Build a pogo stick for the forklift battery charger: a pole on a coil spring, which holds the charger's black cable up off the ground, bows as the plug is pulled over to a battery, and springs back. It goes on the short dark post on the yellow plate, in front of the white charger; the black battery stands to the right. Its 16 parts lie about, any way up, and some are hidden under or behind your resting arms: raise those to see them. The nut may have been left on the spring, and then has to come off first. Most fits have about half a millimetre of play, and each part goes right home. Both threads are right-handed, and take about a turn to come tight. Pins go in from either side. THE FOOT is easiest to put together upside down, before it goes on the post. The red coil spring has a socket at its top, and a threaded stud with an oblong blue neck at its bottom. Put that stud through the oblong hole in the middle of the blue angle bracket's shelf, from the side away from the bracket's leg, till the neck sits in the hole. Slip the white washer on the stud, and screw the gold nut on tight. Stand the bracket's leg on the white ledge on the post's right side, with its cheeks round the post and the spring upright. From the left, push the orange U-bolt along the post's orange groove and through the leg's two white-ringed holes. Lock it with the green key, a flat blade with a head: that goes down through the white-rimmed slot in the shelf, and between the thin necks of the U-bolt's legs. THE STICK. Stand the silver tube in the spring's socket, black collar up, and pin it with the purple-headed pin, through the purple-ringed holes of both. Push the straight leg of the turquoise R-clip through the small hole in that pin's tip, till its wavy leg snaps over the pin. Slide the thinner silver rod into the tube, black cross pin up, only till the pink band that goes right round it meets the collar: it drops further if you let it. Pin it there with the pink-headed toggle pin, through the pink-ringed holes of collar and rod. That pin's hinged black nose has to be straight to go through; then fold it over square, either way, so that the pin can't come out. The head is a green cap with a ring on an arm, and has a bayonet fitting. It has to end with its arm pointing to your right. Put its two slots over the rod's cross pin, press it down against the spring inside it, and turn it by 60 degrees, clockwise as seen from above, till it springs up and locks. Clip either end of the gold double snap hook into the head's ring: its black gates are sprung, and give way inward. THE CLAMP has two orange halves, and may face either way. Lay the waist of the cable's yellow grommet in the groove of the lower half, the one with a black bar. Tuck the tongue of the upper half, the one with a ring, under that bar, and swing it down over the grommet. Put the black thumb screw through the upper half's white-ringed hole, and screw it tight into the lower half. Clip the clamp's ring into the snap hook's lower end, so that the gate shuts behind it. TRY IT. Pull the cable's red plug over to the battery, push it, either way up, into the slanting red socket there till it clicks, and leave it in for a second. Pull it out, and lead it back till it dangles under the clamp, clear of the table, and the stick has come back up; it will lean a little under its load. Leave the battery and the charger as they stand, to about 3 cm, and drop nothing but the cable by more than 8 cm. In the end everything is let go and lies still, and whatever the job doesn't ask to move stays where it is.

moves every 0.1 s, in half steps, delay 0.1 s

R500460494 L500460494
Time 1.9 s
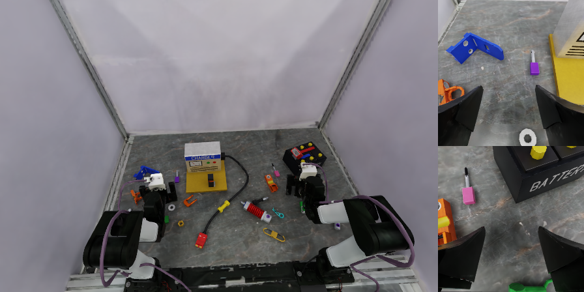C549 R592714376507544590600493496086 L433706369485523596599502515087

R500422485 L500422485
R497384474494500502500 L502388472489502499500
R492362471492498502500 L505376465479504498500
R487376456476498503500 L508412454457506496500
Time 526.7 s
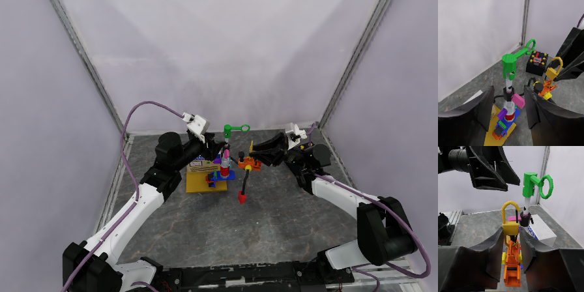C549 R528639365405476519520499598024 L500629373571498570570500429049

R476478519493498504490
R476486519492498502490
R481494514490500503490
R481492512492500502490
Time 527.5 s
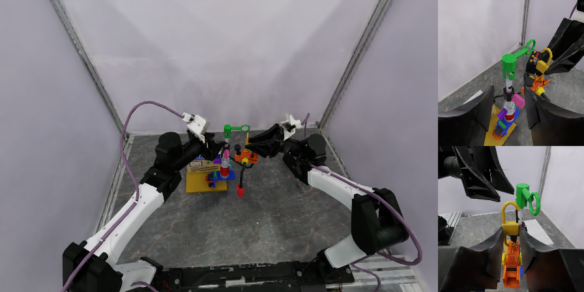C549 R524635371404476516517499599024 L500629373571498570570500429049

R483488513495504506490
R487490514495506506490
R491492511495506506490
R490490509497506505490
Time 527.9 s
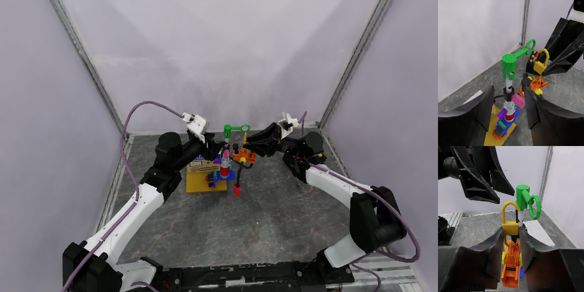C549 R523635372404477515516500599024 L500629373571498570570500429049

R492488509497506505490
R492488509497506505490
R494490508497506505490
R496494507497504503490
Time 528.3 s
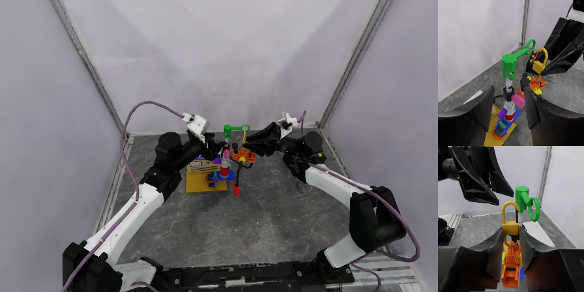C549 R522634372404476516517500599024 L500629373571498570570500429049

R499498504
hold
hold
hold
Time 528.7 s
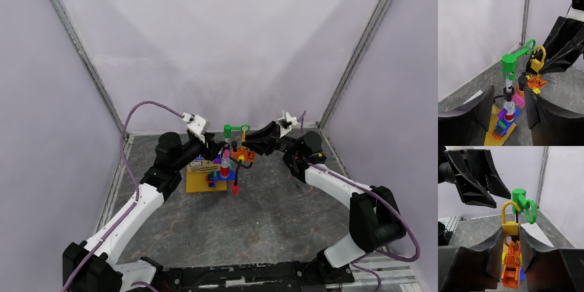C549 R522633373405475518519501598024 L500629373571498570570500429049

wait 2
R500502500501500502490 L509500510
R500504500 L520498519502500501500
R501506502 L529498527
R501506502503500503490 L528494532
R502504501 L518490528506498500500
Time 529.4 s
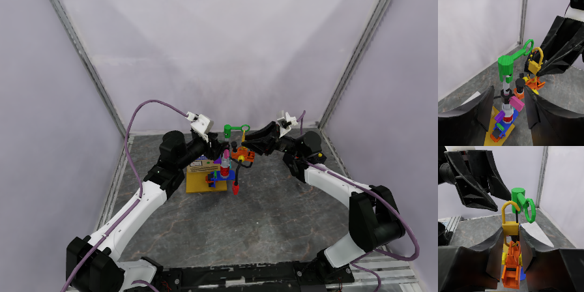C549 R522634373405475519519502598024 L503631374572500569569499428049

R502504501 L512482526508496500495
R504506499 L511478522510496499495
R504506499503500503490 L511478522510496499500
R504508501 L511480522510496499500
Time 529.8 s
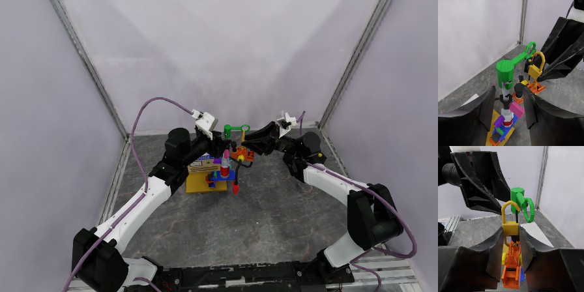C549 R521634374405474518518501598024 L506631376573500569569499427045

R504510501501500504490 L511482524508496500500
R504512501 L511482524508496500500
R506510500 L507482519508496500500
R506510498 L502484514508498500500
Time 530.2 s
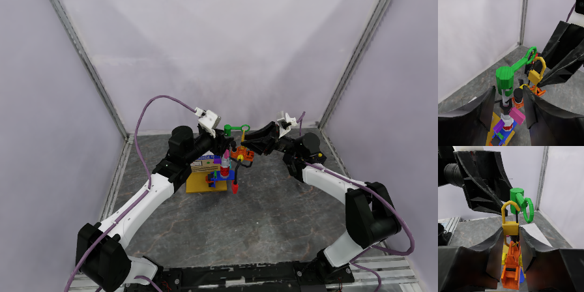C549 R521634374405473517518501598024 L508631378572500569569499428045

R506510498 L499484513508498500500
R506510500 L499482511508498500500
R504512501 L499482511508498500500
R504512499 L499484511508498500500
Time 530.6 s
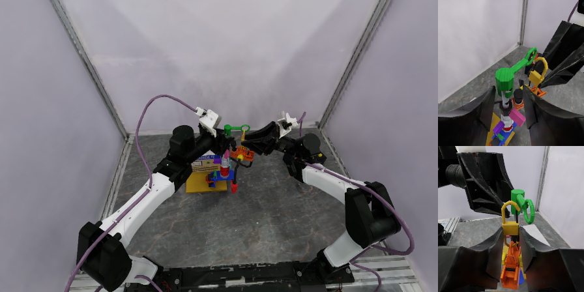C549 R521634374406472517518500598024 L508631379572500569569499428045

R502510499 L498486509508498500500
R500508500 L496492507506498498500
L495496506
L497498503
